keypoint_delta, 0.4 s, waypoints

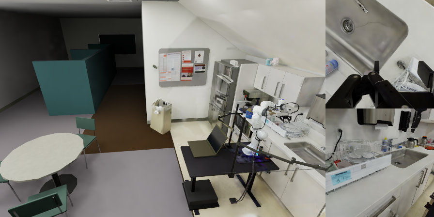R 1752 1208 2081, 32 91 -26, -56 40 72, 61. Camera 1689, 0 43 90, 100 0 0

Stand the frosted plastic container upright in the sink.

R523537588569442517571477474
